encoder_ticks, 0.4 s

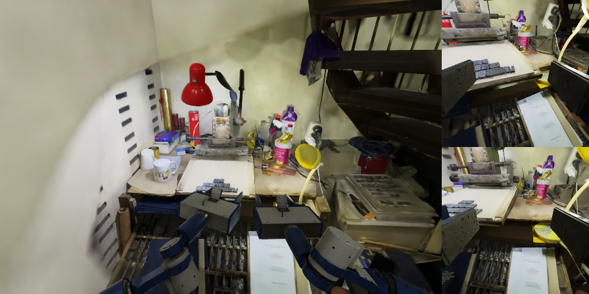R joints -47 71 30 -114 -21 81 63, 643 -182 178, 98 0 -22, 0 -100 0, 86. L joints -116 -102 152 -84 39 49 -56, 683 -40 175, 88 -43 -21, -44 -90 0, 86. Torso joints 554. Base. Camera 104 -2 608, 91 -3 -41, -3 -100 0
1513,2860,2389,751,1805,2974,2767,86,726,886,3775,1096,2488,2600,1416,86,554,0,0,2048

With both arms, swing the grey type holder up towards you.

1513,2860,2389,752,1805,2974,2767,86,727,886,3775,1096,2488,2600,1416,86,554,19,-3,2060
